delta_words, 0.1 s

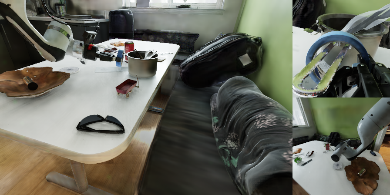R -134 233 781, 98 21 -2, 1 -12 -99, 9. Camera 309, 2 50 86, 100 -4 0

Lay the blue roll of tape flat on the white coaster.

R left 22 up 5 away 6 tipaway 0 close 9
